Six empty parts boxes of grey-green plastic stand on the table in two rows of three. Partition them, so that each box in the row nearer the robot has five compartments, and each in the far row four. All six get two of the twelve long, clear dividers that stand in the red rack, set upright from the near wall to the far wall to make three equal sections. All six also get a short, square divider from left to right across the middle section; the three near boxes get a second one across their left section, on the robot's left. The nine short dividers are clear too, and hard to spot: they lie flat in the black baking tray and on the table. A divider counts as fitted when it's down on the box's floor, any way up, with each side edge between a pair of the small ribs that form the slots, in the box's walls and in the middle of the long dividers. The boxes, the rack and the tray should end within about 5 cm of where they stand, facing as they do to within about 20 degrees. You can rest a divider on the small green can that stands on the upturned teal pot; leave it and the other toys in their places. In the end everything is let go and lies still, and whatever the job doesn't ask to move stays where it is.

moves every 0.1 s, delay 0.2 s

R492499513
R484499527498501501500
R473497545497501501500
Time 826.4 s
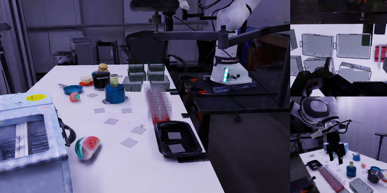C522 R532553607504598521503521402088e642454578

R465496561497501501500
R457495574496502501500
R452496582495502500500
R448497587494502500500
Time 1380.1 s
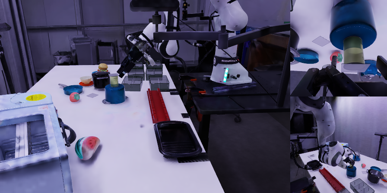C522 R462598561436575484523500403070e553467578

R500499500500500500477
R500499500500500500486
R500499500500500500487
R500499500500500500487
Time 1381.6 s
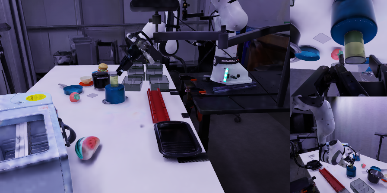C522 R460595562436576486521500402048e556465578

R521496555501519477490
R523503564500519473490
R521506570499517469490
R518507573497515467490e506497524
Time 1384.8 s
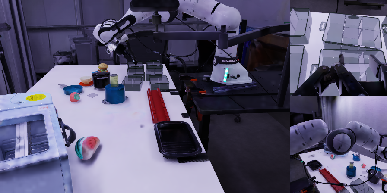C522 R483607660574567504509496400048e531520610

R500498498
R501499498
R501499498
R501499498
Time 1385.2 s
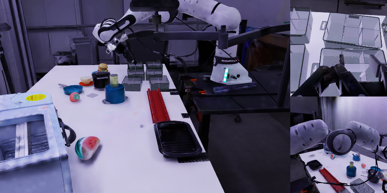C522 R482607660574567505509497401048e531520610

R501499498
R501499498
R501499499
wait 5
R501498500
R501497500
R501499500
hold
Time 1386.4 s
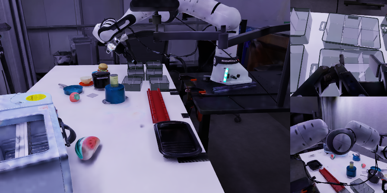C522 R483606660574567504509496401048e531519610

hold
R499503500
R499503501
R498503501
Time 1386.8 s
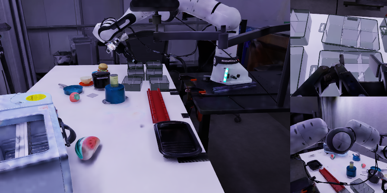C522 R483605659575566504509496401048e531518610

R498502501
R498501501
hold
hold
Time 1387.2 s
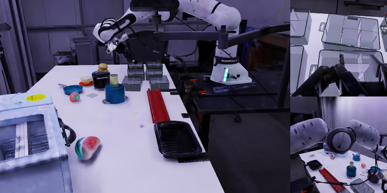C522 R483606659574567504509496401048e531518610

hold
R499501501
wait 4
R498504501
R498507501
R497509501
R498509501
R499508500
R499507500
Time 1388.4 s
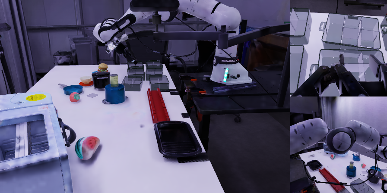C522 R483606660574567504509496400048e531518610

R499506501
R499506500
R499506500
R499506500
R499505500
R499504500
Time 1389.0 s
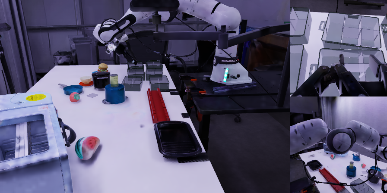C522 R483607660574567505509496400048e531519610

R498502500
R498500500
R498500501
hold
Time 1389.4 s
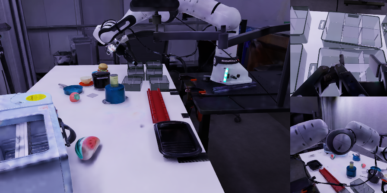C522 R483608660574567505509496400048e531520610

hold
hold
hold
R501501500
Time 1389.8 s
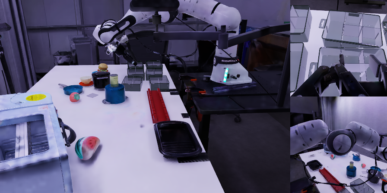C522 R483609660574567505510497401048e531520610

R500503500499500500490
R500504500
R500504500
R501504499
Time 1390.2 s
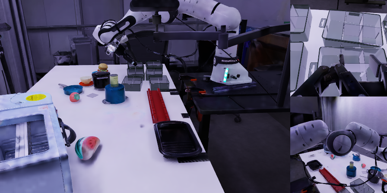C522 R482609660574567505510497401048e531521610

R501504499
R501504499
R500504499
R500506500
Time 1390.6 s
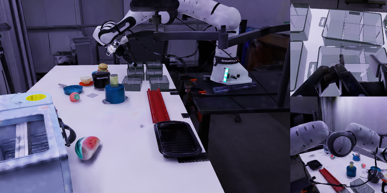C522 R483610660574567505510497401048e531522610

R499508500
R499507500
R500508499500500501490e500500500
R500508498e500499499
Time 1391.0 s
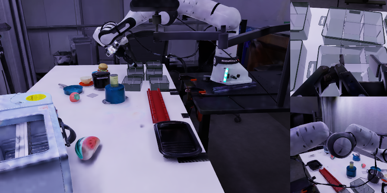C522 R483612660574567505510497401048e531523610

R500509498
R501510498501500501490
R501511497
R502512497502501500490
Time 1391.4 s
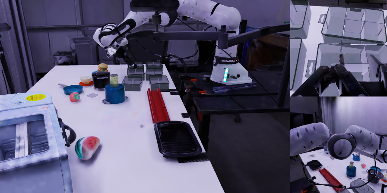C522 R483614660574567505510497401048e531525610

R502509496
R501506497
R500503497
R499501497
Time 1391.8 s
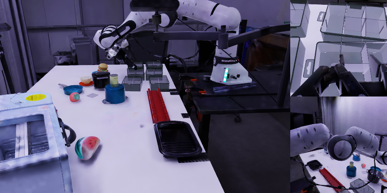C522 R483616660574567506509498400048e531526610

R499501498
R499501498
R499500498
R500500498
R501500499
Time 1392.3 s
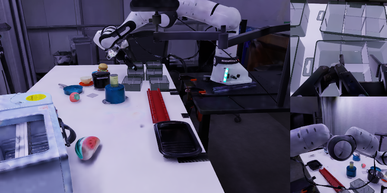C522 R483617660574567506509499400048e531526610

R502500499
R502499500
R502498500
R501497500
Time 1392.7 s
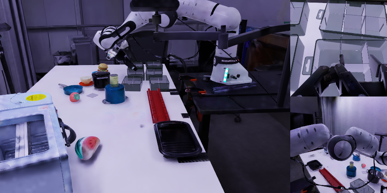C522 R483618659574567506509499400048e531526610

R501497499
R501497499
R500497499
R500498499
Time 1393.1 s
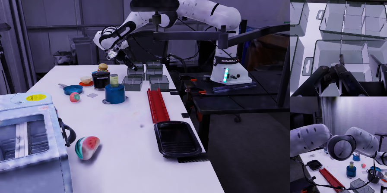C522 R483618659574567506509499400048e531526610

hold
hold
hold
hold
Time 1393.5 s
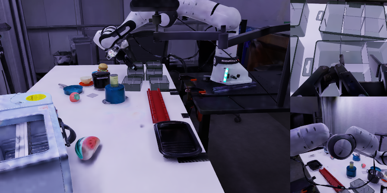C522 R483617659574567506509499400048e531525610

R500501500500499500514
R500500500500499500514
R500500500500500500514
R500499501500500500513
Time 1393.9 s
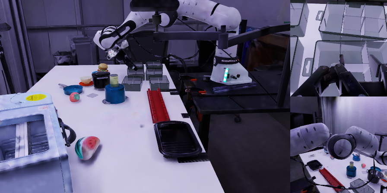C522 R483617659574567506509499400048e531525610

hold
hold
hold
hold
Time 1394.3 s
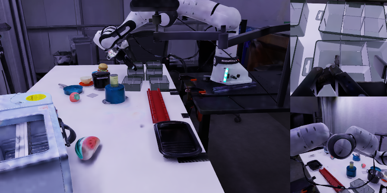C522 R483617659574567506509499400062e531524610

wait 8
R500493500
R500486500
R500476500
R501467499499499500500
R498458492499496502500
R495452485498493504500
R483459466498488508500
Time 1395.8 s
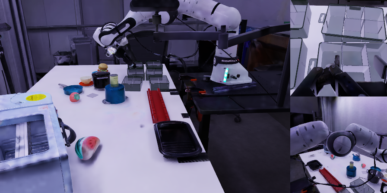C522 R482612660573568506509500400062e531520609

R472469450497485511500
R463482433496480514500
R458492425496477516500
R456498423494475518500
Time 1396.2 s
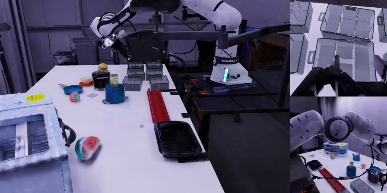C522 R474601652564576510517499402062e532506604

R456499424493474520500
R456499427491473520500
R456497429490472520500
R455497429489472520500
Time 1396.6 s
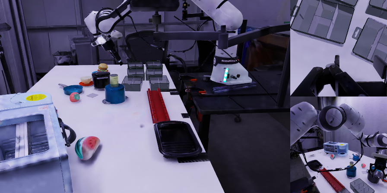C522 R457600627544588517539499408062e534493595

R453497428488472519500
R452498428487473517500
R451499427487474516500
R449502427487477514500
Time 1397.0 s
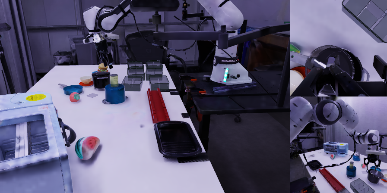C522 R441600605519597514562499421062e537487590

R447505426486479512500
R458529444489484509500
R466553463492488506500
R477569482495493503500
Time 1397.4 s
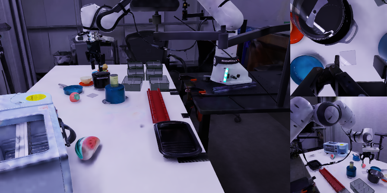C522 R428598583503600505577501437062e536488588

R483574492496496502500
R485566496497497502500
R486555497498497502500
R486542499499497502500
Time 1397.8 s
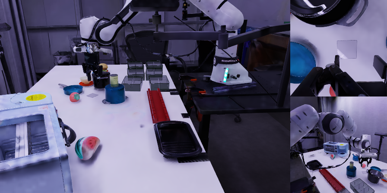C522 R425615577500600500581500441062e532498587

R486533500500498502500
R487522500501498502500
R488514500501497502500
R489508500501497502500
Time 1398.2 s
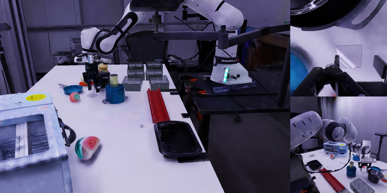C522 R424627576500600498581499441062e529506587

R490506500501497501500
R491506500501497501500
R492506499501497501500
R494507499
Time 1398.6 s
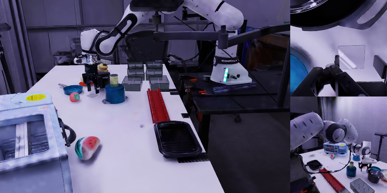C522 R423628577499600498581499441062e528508587

R496506500
R497503501
R499500502
R500498502
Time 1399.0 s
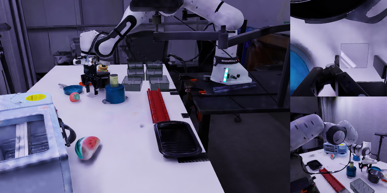C522 R421630576498600498582500443062e528511587

R502498501
R503498501
R503499500
R503499500
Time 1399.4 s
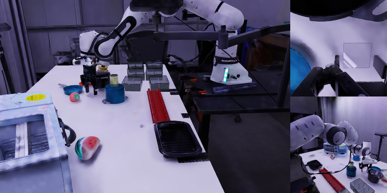C522 R420630576498600498582501443062e527512587

R503498500
R502498500
R502498500
R502498500
R501498500
R501498500
R501498500
R501498500
R501498500
hold
R501502500
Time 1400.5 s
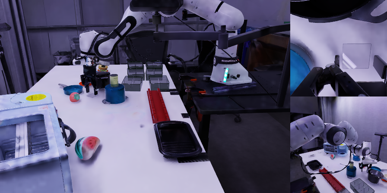C522 R421630577498600498582500443062e527511587

R501505499500500501500
R502508499
R502510500
R501510500
R500510500500500501500
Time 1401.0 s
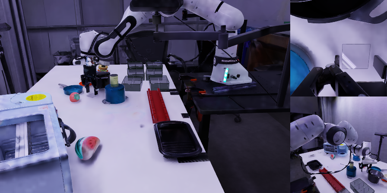C522 R421630577499600499582500443062e528511587

R498508500
R497507500
R497507500
R497507500
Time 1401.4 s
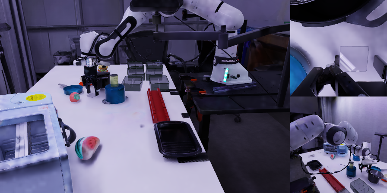C522 R422631577500600499583499444062e527511587

R497507500
R497507499
R496506499
R497504499
R497502500
R498500500
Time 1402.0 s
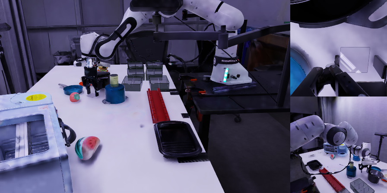C522 R422633577499600499583500444062e527512587

R498499500
hold
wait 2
R499499500500500500473
R499499500500500500473
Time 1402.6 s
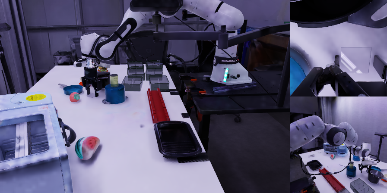C522 R422633577498600499583501444062e527512587

R500500500500500500476
R501501500500500499485
R501501500500500499487
R501501500500500499487
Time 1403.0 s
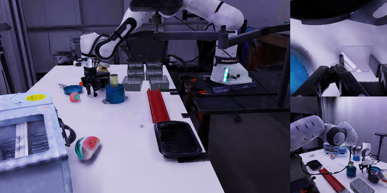C522 R421633576498600499583501444048e527512587

R501501500500500499487
hold
hold
hold
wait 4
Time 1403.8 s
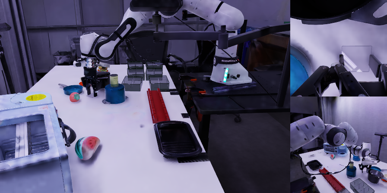C522 R421633576498600499583501444048e527513587

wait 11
R501496500
R501491500
R501487500
R501482500
R501477500
R500472500
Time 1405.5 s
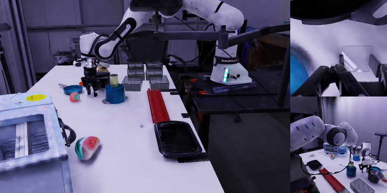C522 R421633577499600499583500444048e527513587

R500468500
R501465499
R502459499
R503454498
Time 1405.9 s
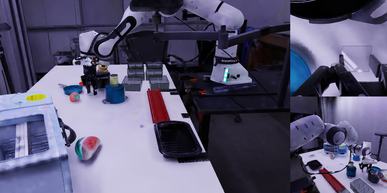C522 R421630577499600499583500444048e528511587

R505444497499502500490
R507435496499504500490
R517426492498513500490
R528420488498522500490
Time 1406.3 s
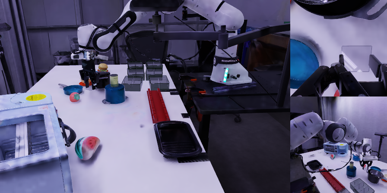C522 R419620577499600500583501444048e529506586

R548428479498530500490
R565438473498535500490
R577452469499537500490
R581461469499538501490
